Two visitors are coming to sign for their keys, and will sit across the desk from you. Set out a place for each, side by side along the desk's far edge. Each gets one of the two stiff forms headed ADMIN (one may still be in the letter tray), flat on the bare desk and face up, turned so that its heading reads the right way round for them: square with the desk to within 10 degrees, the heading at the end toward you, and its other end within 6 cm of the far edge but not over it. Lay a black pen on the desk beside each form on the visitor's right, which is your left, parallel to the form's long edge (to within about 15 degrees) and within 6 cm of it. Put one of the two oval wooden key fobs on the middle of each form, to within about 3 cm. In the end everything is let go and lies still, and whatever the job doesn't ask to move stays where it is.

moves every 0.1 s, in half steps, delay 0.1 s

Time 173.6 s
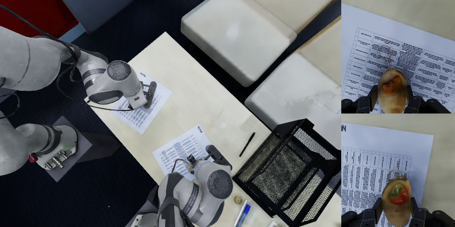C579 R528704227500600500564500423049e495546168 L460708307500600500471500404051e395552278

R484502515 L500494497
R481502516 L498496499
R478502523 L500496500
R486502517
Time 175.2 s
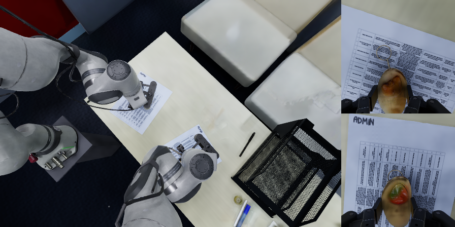C579 R520707235500600500564500423049e478548184 L460708307500600500471500404051e395551278

hold
hold
hold
hold
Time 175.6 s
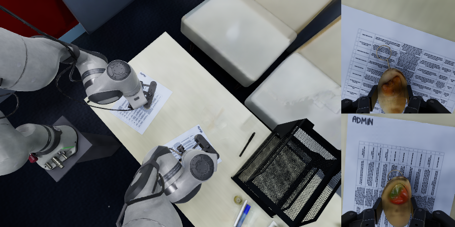C579 R520707235500600500564500423049e478549184 L460708307500600500471500404051e395551278

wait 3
R500508503 L500508500
R499516504 L500516500
R500518506 L499520502
R499514507 L502518504
R499506504 L503510503
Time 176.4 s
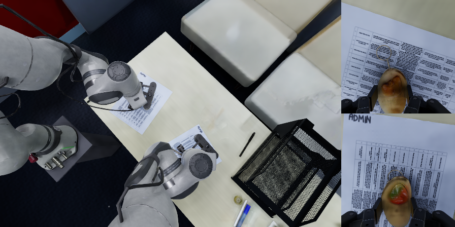C579 R520710235500600500564500423049e476551189 L459710307500600499471499404051e396552279

R500508503 L504510501
R500512503 L503514500
R500514503 L503518503
R502508501 L503512503
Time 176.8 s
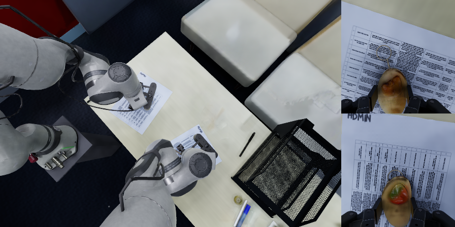C579 R520713235500600499564499423049e475552191 L460713307500600499471499404051e398553280

L503504503
R502498501501500498520 L502500501502498501520
R499498502500500500520 L502500501502498501520
R497498500502500501520 L503500500500500500520
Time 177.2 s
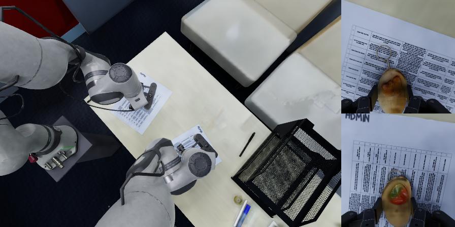C579 R520713236501600500564499423055e475552193 L460713307500600500472500404058e399554281

R497498500502500501513 L500500500500500500512
R500498500500500500505
hold
hold
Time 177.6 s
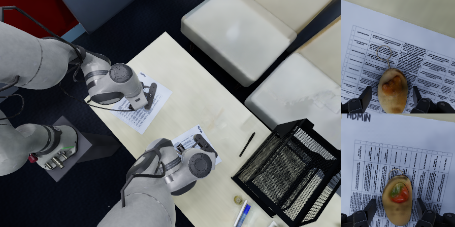C579 R520712236500600500564500423068e475552192 L460713307500600500472500404071e399554281

hold
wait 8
R499476502 L500480500
R499454502 L502460501
R478456507502510501500 L499454520500506500494
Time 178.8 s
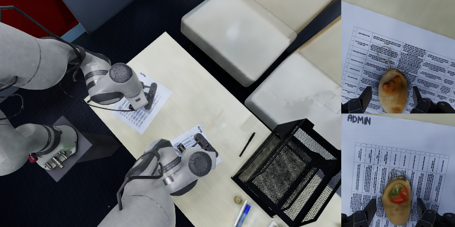C579 R521708237501600499564499423068e476551189 L461709307500600500472500404071e397553280

R467474508502518501500 L499468538499510502494
R453492521501526498494 L500492555496512502489
R440498530501532498494 L508500559496514502494
R439502529502534501491 L509502557497514500489
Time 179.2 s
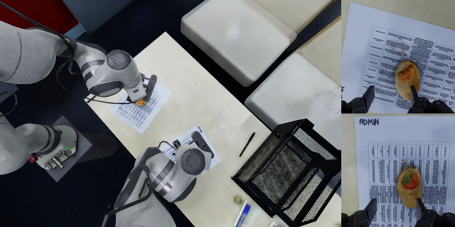C579 R511705240500600501548500412062e476548181 L461705318499600500463499407058e394552280

R443502530502534501500 L506502558497514500494
R442500532502534501491 L503502558497514500486
R442500532501534498500 L505502559497514500492
R440500530501534498493 L508502559499514502487
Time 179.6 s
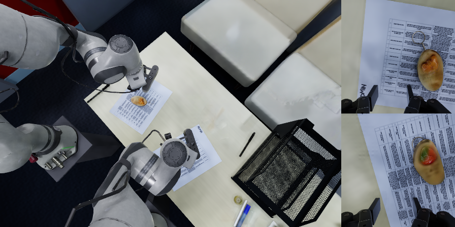C579 R499705247500600501523501403053e469549182 L462705330499600499454498411044e395555286

R440502530500534500500 L508500559497512503494
R440502530502534501493 L506500560497514503488
R443500530502536501500e466508506 L505502559497514500493
R441502529500536500493e466510503 L503514542497510500493
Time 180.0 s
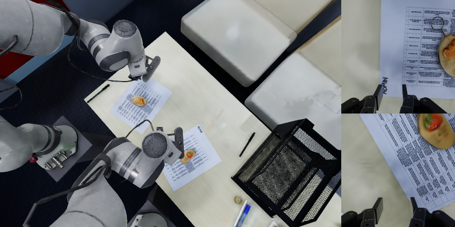C579 R486705254501600502496502400045e460551183 L463705343498600498445497416031e397558292

R441502529500534500500 L504526527497506500500
R442502532501534498492 L505520510
R440502530503534500500 L500506506
R441502529502534501493 L499496502
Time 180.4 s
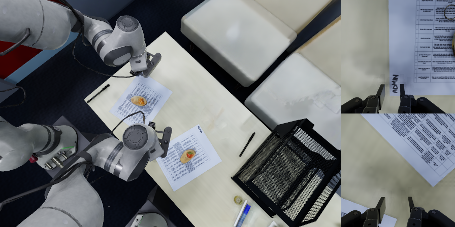C579 R473705260502600503470503405037e452553184 L464709346498600497443496418029e398561296

R448500527500530500500
R466500518500518500500
R473500514500516500500
R477500512500520503500
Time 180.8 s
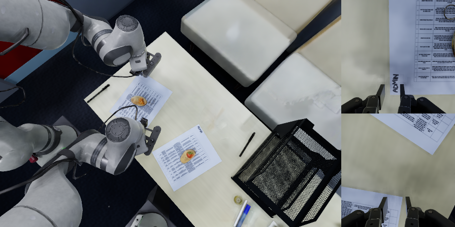C579 R465705264502600503454504411033e444556183 L463708346498600497443496418029e398561296

R474500515502516501500
R478502510500512500500
R486504504500508500500
R490506505500506500495
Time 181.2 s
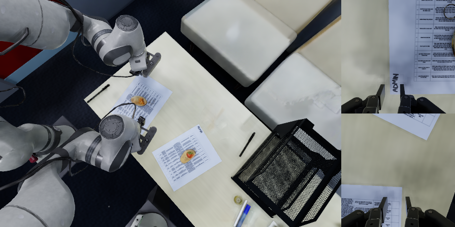C579 R461705267502600503446504416033e441558183 L463708346498600497443496418029e398561296

R495510503500504500495
R492514504e495508512
R490514505502504501500
R493512505
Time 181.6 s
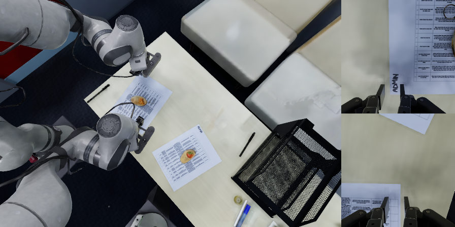C579 R459707268503600503444504418028e440559184 L463708346498600497443496418029e398561296

R497508503
R497504503
hold
hold
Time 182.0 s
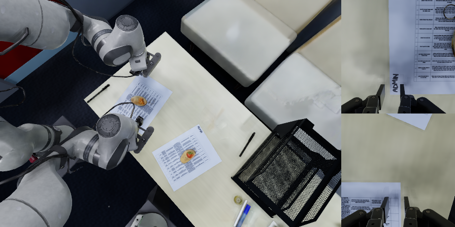C579 R459708268503600503443504418028e439560185 L463708346498600497443496418029e398561296

hold
hold
hold
hold
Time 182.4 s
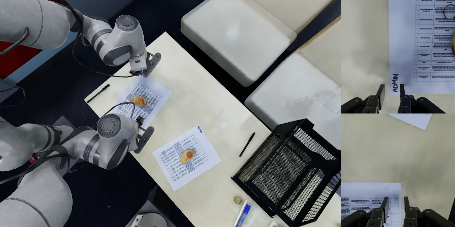C579 R459708268503600503443504418028e439560186 L463708346498600497443496418029e398561296

R500506500 L498506499
R500512500 L497512500
R502514501 L497514500
R500514503 L500516503
R500514503 L499516502
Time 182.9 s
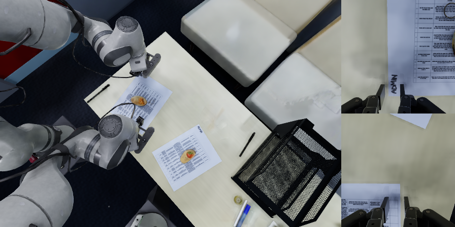C579 R458710268502600503443504418028e439561187 L463710346498600496443495418029e399561297

R502510501 L500510503
R502508501 L500508503
R499506502 L500508503
R500508503 L499510502
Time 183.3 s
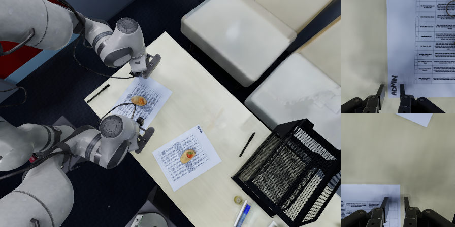C579 R458712268502600503443504418028e438562188 L463712346498600496443495418029e399562298

R503508503 L502512501
R502508501 L502510501
R500508500 L502510501
R500508500 L502510504
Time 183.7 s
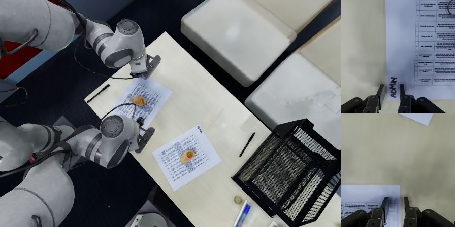C579 R458713268502600503443504418028e438563189 L463714346498600496443495418029e400563298

R500500500 L500500500
hold
R500498500
hold
R501500498 L500502500
R501502498 L500504500
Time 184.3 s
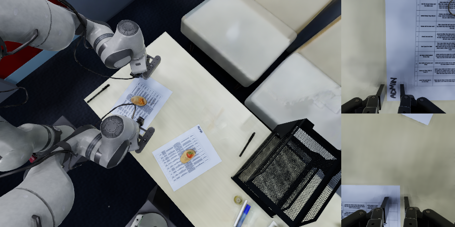C579 R458713268502600503443504418028e437563189 L463714346498600496443496418029e400563298

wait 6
L500504500
L500508500
L500510500
L500500500
hold
L500498500
L498496499
hold
L498498499
hold
hold
hold
hold
hold
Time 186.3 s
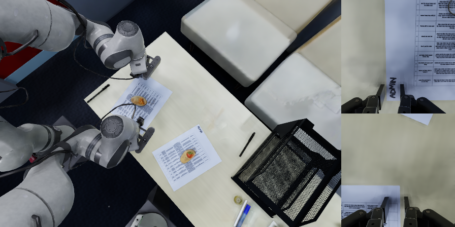C579 R458713268502600503443504418028e437563189 L462714345498600497443496418029e400563298

hold
hold
L502500501
L502502501
L503504503
L503504503
L503504503
L503506503
L503506503
L500500500
hold
hold
hold
hold
L500502500
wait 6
R505500504 L497504497
R508500509497500500500 L495504493
R520502517499496502500 L493504499500496500500
R530502523499490502500 L490504505500490500500
R539502522500488500500 L488504511499486502500
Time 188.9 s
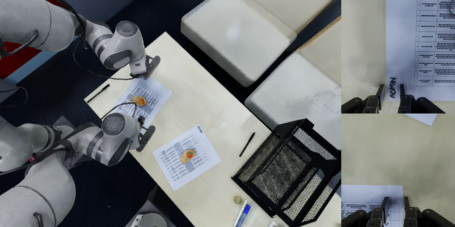C579 R461713270501600502446502416028e438563191 L462714346499600497446497416029e400563298

R537502521500486500500 L488506511499486502500
R534502521501486498500 L490506512499486502500
R534502521501486498500 L490506512500486503500
R534502521501486498500 L488504511499486502500
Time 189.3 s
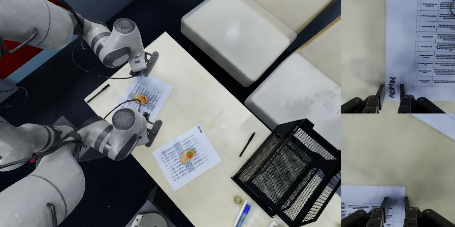C579 R467713273501600502455502411028e441564195 L460714349499600497455497411029e399563299

R533502523500486500500 L487504510499486502500
R533502523500486500500 L487506510499486502500
R533502523500486500500 L485506508500486503500
R530502523501486498500 L486504507499486502500
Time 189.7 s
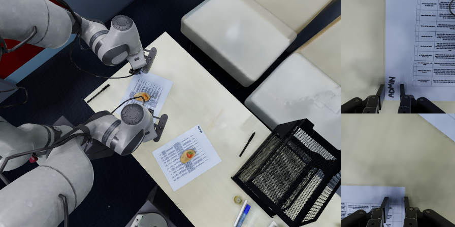C579 R473713277501600502465502406028e443565198 L458714351499600497465497406029e399563299

R532502524501486498500 L484504507499486502500
R533502526503484500500e522506524 L482504506499484502500
R533502526502484501500e525504524 L480504504499484502500
R533502526500484500500 L480504502499484502500
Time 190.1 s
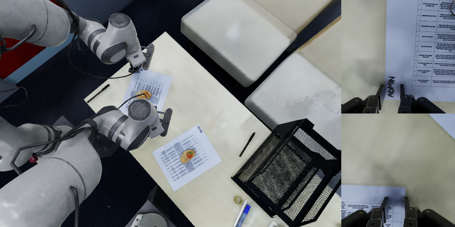C579 R478713280500600502473502404028e445566201 L456714353500600497474497403029e399563299

R500500500500500500500 L500500500500500500500
R500500500500500500500 L500500500500500500500
R485500487
R483500489
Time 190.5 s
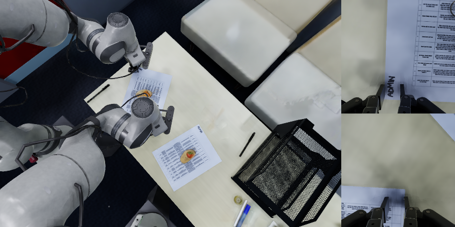C579 R479713280502600502478503402028e446566202 L456714353500600496479496402029e398563299

R488500492
hold
hold
hold
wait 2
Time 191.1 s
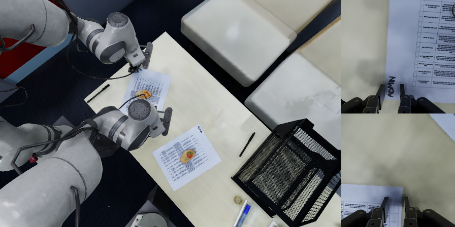C579 R478713279502600502478502402028e446566201 L455714353500600496479496402029e398563299

hold
hold
hold
R503500505499506502500 L497502500502506501500
R508502512497510503500 L494504500500512503500
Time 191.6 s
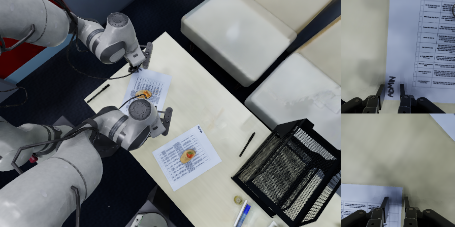C579 R478713279501600502476502403028e446566202 L456714353500600496477497403029e398563299

R522502521499500502500 L489504504500502503500
R534502528501488498500 L482504506499488502500
R538504530503484497500 L479504503500482500500
R539504528503482497500 L476504501500482500500
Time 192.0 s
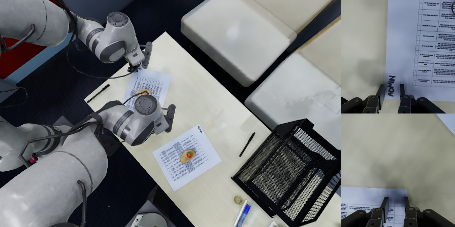C579 R481713283498600501480501402028e448567204 L454714354499600496481496402029e398563299

R538504527501482496500 L473504498500482500500
R539504525500482497500 L473504498499482502500
R538504527500482497500 L474504494499482502500
R539504528500480497500 L474504491500482500500
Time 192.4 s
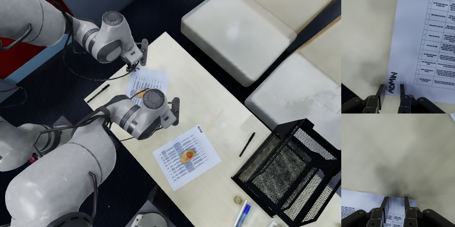C579 R487713288498600501496501400028e451569208 L450714355500600496496496400029e397562298

R538506527501480496500 L473504485500480500500
R538504527501480496500 L473504482499480502500
R538504527501480496500 L474504478499480502500
R538504530500480497500 L474504475499478502500
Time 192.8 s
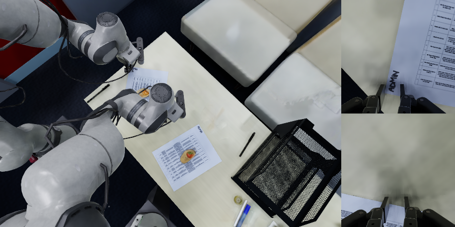C579 R493713293499600502512502401028e454571211 L446714353501600497511496401029e396560297

R535504527501478498500e527512520 L475504471499476502500
R532502527501476498500e529510519 L478504468499478502500
R500500500500500500500 L500500500500500500500
R500500500500500500500 L500500500500500500500
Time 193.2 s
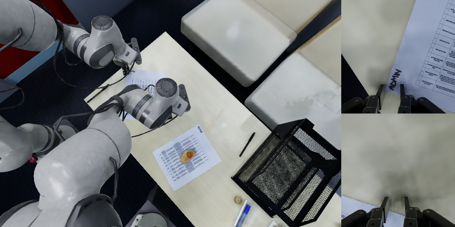C579 R496713297497600501518502402028e456572213 L443714350501600497522497402029e395559295

R491500492500488497500
R500500506501496496500 L495500493
R512500502 L498500493
R509500502 L498500496
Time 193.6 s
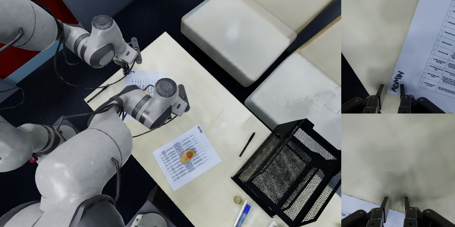C579 R494713295497600501524501403028e457572213 L443714351501600497524496403029e395559295

R509500502
R509500502
R506500502
hold
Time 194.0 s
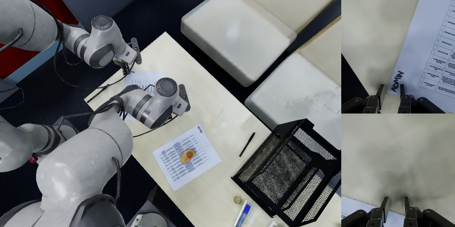C579 R495713295498600500524501403028e457572213 L443714350501600497524496403029e395559295

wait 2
R497486495501504498500 L503488500500502500500
R491474489501506498500 L504476498500506500500
R469478468503516500500 L510480501500516500500
R457490455503524500500 L512492502500524500500
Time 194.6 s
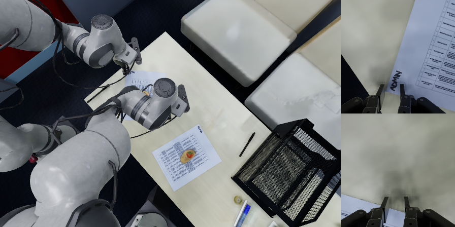C579 R493710293499600501517501401028e456570211 L444711350501600497518497402029e395558294

R470502467501516498500 L509504502500516500500
R474500478501512498500 L509502505500514500500
R478496479502516501500 L510498506500516500500
R475498471502516501500 L512500505500514500500
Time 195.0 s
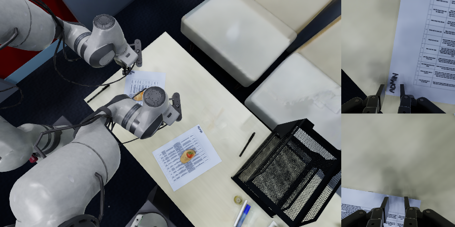C579 R487711287500600502504502400028e453567206 L445711349500600497505497400029e394558294

R478496479503510500500 L507500504500510500500
R485496487503508500500 L506500505500510500500
R488496487502508501500 L506500505500510500500
R486498486502508501500 L506500505500508500500
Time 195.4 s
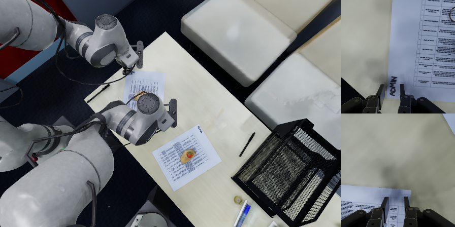C579 R484711284501600503498503400028e451565203 L447711349500600497498497400029e395558295

R488498487502506501500 L505500504500506500500
R489498488502506501500 L505498504500506500500
R488496490502506501500 L505500504500506500500
R488496490500506500500 L506500505500506500500
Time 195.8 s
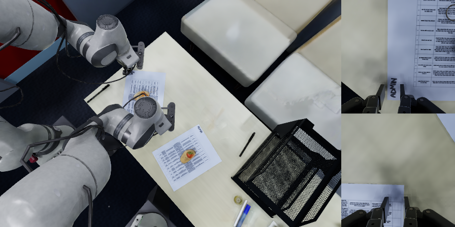C579 R481711281501600503493504400028e450564202 L447712349500600497492497400029e395559295

R491498492 L503500505
R495498496 L503498505
hold
hold
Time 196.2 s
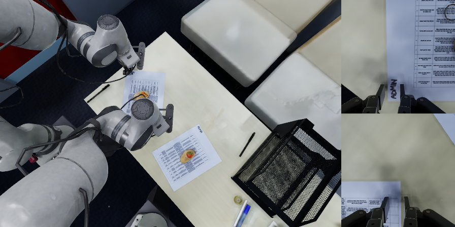C579 R480711280501600503491503400028e450564201 L448712350500600497491497400029e395559295

hold
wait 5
R502504501 L498506499
R503508503 L498510499
R503510503 L500510500
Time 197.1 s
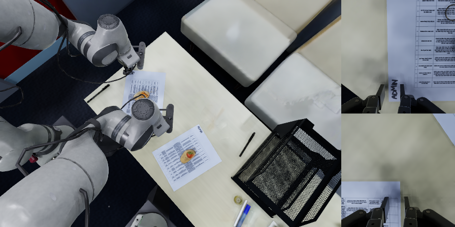C579 R480711280501600503491503400028e450564201 L448713350499600496491496400029e395559296

R502510504 L502508501
R499510504 L502506501
R500510503 L500506500
R500510503 L500506503
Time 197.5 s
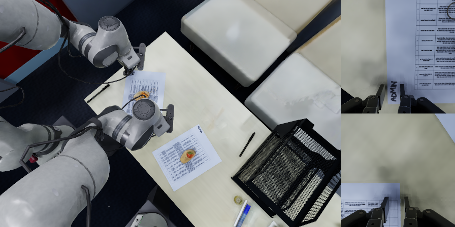C579 R480713280501600503491503400028e450564202 L448714350499600496491496401029e396560296

R500508503 L499508502
R500500500 L500500500
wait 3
R500502500 L500502500
hold
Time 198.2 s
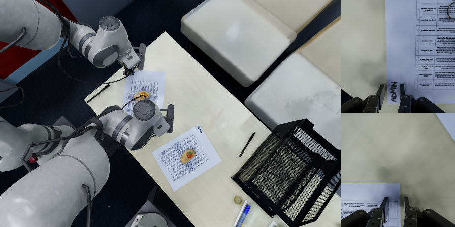C579 R480713280501600503491503400028e450565202 L448714350499600496491496400029e396560296

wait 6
R500502503 L500502497
R501502508499498502500 L500502494
R507500516499496502500 L496502492500496500500
R511500525499492502500 L492502491499492502500
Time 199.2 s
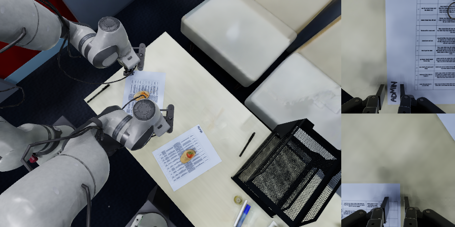C579 R480713281500600503492503400028e450565203 L448714350500600497492497400029e396560296

R521502528500488500500 L487502491499488502500
R523502525500484500500 L484504491497484500500
R526502528500484500500 L484504491497484500500
R500500500500500500500 L500500500500500500500
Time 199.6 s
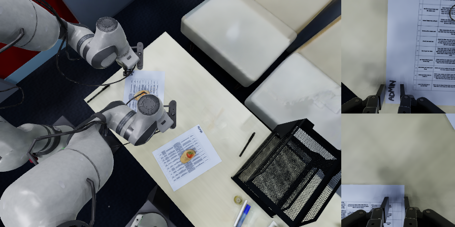C579 R483713284500600503502503400028e450566204 L446714349500600496503496400029e396559296

R500500500500500500500 L500500500500500500500
R491500489500492497500
R496500499
hold
